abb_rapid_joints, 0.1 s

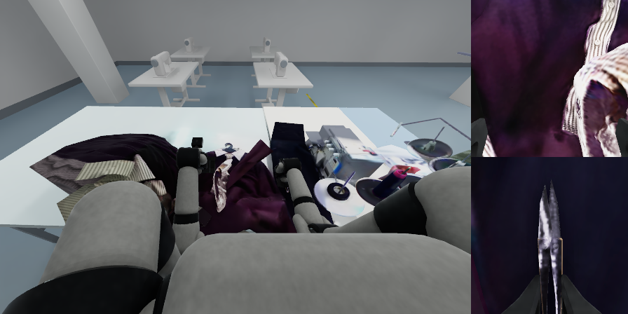R joints 1 -6 0 -90 -12 72 7, 529 -211 43, 30 -22 -93, -5 -98 22, 14. L joints 13 3 0 -136 -12 86 -12, 516 211 199, 59 1 -80, 2 -100 0, 89. Torso joints 652. Base. Camera 64 57 706, 71 0 -70, 0 -100 0
T_ROB_R: MoveAbsJ [1.4,-5.6,0.4,-89.7,-11.9,72.2,6.7], vmax, fine, tool0;
T_ROB_R: g_MoveTo 13.7;
T_ROB_L: MoveAbsJ [12.7,3.1,0.0,-135.6,-11.7,86.1,-11.6], vmax, fine, tool0;
T_ROB_L: g_MoveTo 88.9;
Set_torso [651.8];
Set_base [0.0,0.0,0.0];

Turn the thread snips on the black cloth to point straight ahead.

T_ROB_R: MoveAbsJ [1.5,-5.9,0.9,-89.7,-12.1,72.2,6.7], vmax, fine, tool0;
T_ROB_R: g_MoveTo 34.3;
T_ROB_L: g_MoveTo 90.0;
Set_base [-0.1,-0.2,0.0];
